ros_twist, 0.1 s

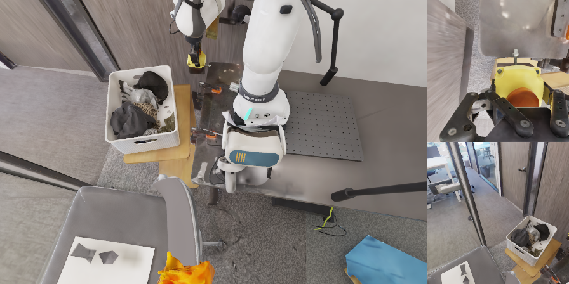R 254 -188 262, -10 -1 -99, -8 100 0, 69. Camera 72 482 935, 7 -39 -92, -99 -17 0

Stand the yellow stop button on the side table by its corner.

twist: {linear: {x: 0.110, y: -0.007, z: -0.056}, angular: {x: -0.02, y: 0.00, z: 0.33}}
gripper: {position: 0.030}
